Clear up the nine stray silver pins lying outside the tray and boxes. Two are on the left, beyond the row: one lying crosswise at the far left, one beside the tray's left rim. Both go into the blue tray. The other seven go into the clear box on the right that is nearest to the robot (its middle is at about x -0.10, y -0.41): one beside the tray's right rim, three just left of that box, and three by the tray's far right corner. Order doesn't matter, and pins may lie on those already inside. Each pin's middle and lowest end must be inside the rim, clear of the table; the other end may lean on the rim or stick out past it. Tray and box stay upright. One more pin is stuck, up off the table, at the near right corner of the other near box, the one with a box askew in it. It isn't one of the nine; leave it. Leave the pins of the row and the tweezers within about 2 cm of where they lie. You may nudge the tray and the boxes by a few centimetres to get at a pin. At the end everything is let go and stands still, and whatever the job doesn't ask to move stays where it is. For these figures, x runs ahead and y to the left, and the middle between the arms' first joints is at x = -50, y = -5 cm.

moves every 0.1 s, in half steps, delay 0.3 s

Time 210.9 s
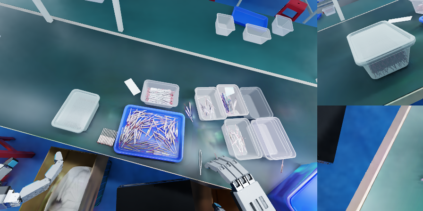C564 R573654222484599495472491404118e646610123 L394632254494535593600499506107e365617183

R479510476503520494500
R480508477502520496500
R479506480503518498500
R479506480503518498500
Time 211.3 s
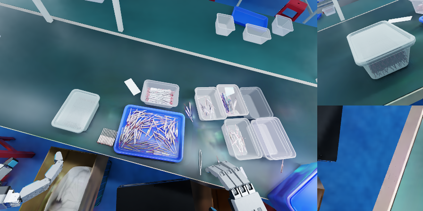C564 R570656218488599500460495409119e639607120 L394632254494535593600499506107e365617183

R480506477502520499500
R479504480502518499500e462504506
R478502483503518501500e467510515
R475500482502518503500
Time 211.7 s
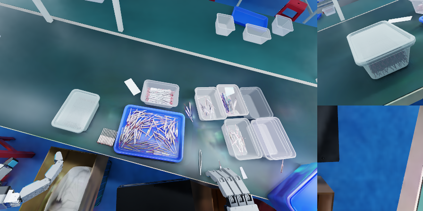C564 R567657213490599505446498416119e628606117 L394632254494535593600499506107e365617183

R478502483502518503500
R483502487501514502500
R489500493500508500500e488516519
R494498497e507520519
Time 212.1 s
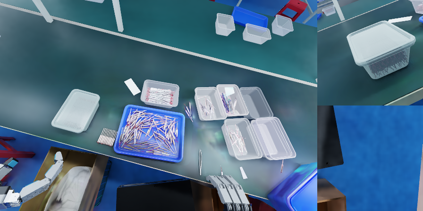C564 R562657210489599508435499424119e621606119 L394632254494535593600499506107e365617183

R495494499
R500482500
R500474500
R528466520503492498489e554514505
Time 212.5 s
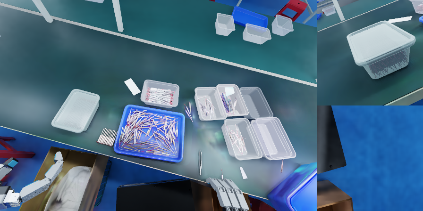C564 R561656209490599508432499426118e619608121 L394632254494535593600499506107e365617183

R558462540507482496489e598524512
R571476549509476495489
R580492553509476492491
R581506554509476492479
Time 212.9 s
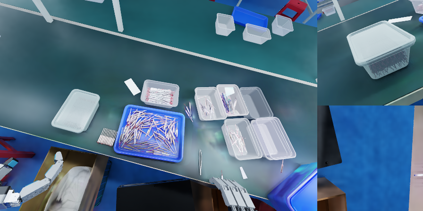C564 R569649214491599510439502421102e631609123 L394632254494535593600499506107e365617183

R578518554509476492484
R546512531506488494500
R515502510
hold
